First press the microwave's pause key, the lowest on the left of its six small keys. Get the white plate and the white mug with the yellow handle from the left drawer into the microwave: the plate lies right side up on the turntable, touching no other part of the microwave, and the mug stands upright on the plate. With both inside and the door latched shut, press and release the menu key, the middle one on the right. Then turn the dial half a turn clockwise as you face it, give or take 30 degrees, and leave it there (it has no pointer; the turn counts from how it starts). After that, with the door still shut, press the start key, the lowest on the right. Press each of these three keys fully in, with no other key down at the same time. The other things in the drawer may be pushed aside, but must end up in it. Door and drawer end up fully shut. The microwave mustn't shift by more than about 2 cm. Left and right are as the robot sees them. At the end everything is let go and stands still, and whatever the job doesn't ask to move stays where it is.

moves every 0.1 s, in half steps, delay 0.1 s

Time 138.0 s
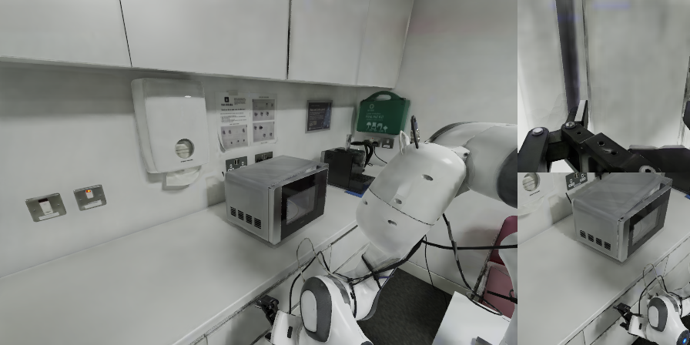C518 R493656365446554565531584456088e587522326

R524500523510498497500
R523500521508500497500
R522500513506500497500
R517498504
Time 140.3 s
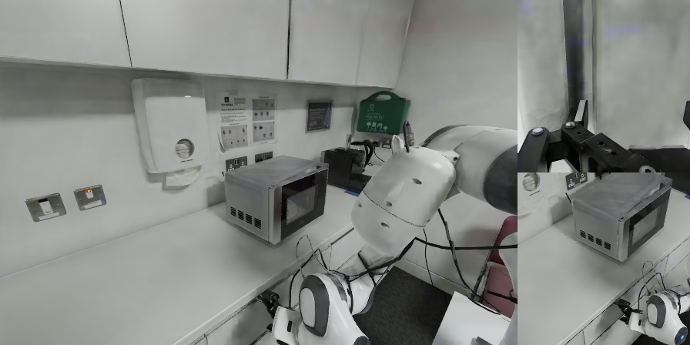C518 R494658373447551568533586461088e585524328

R477522508
R480520503
R482520503
R484524502494498499500
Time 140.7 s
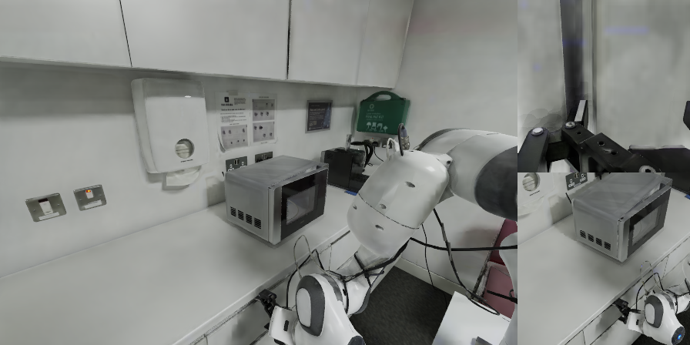C518 R492659374446551568533586461088e584525329

R490526501493500497500
R498526498493500497500
R501524494493500497500
R501518492493500497500
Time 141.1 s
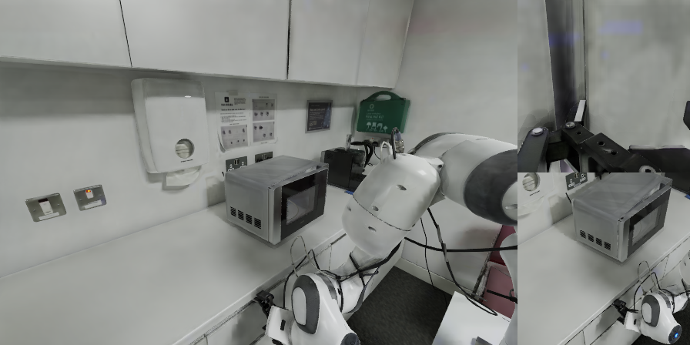C518 R491661375447552567534585460088e582527329

R501518492493500497500
R506518485491500495500
R513518478487500492500
R521518466484500488500
R532516455480500485500
R545516439477500481500
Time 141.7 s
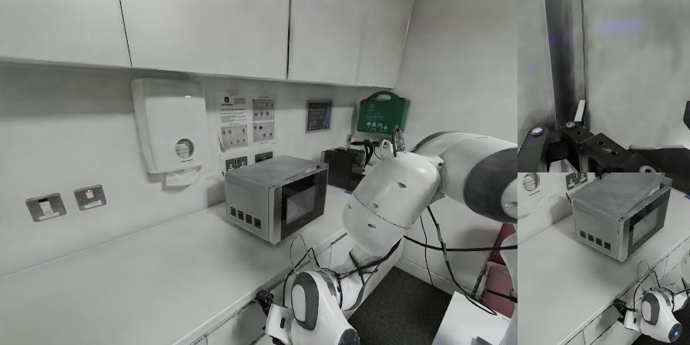C518 R491661374447556564535583457088e583526330

R557514425474500478500
R571510410474500478500
R585508394472500476500
R596508382474500478500
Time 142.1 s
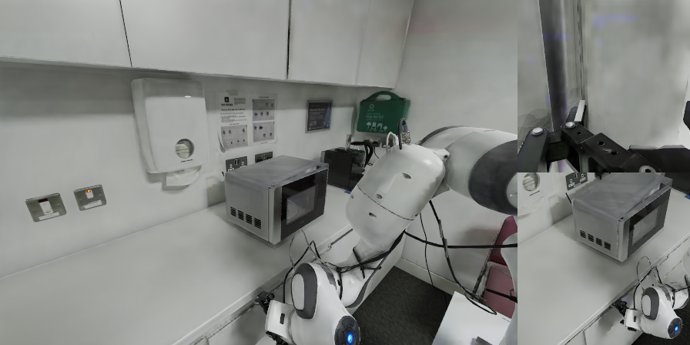C518 R494661370452564560540577450088e586523331

R601508378474498478500
R586508398481498483500
R588508400483498484500
R588506402483498484500
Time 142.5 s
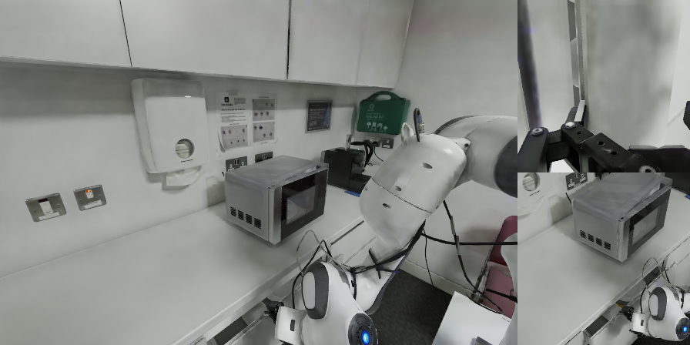C518 R502661358456572554545569444088e591519329

R592506399483500484500
R597506392486500486500
R602506387486500486500
R602506387488498488500
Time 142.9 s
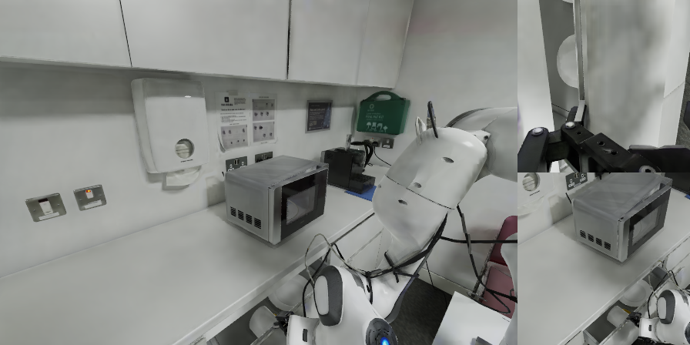C518 R510660349459577549547564440088e595515327

R604504385488498488500
R604504387490498487500
R603502391490500487500
R601502392490500487500
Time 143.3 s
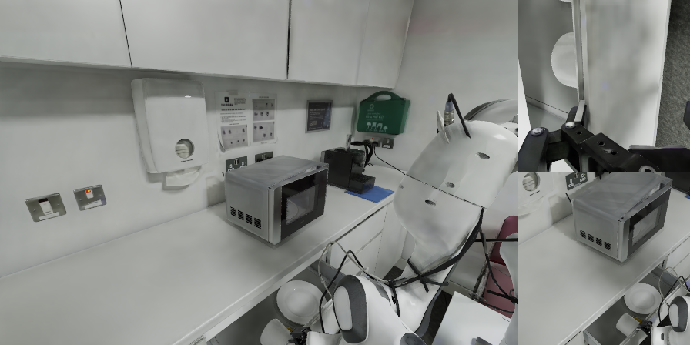C518 R519660337461580546550560437088e600511324

R601502394492500487500
R598502400492498489500
R600502400492498487500
R600502402490498487500
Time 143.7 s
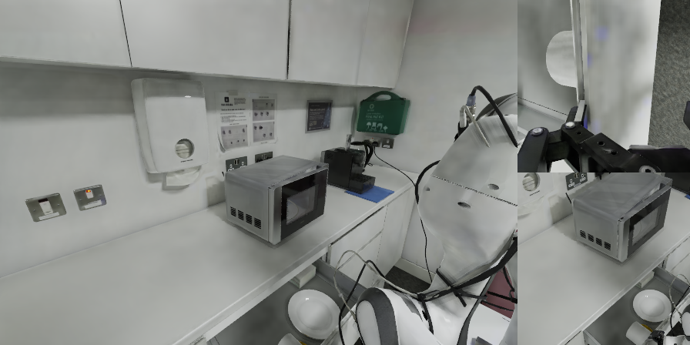C518 R528660324464583542552555434088e605508321

R597502406490500485500
R595502409488498486500
R587502420490498487500
R580502429490498489500
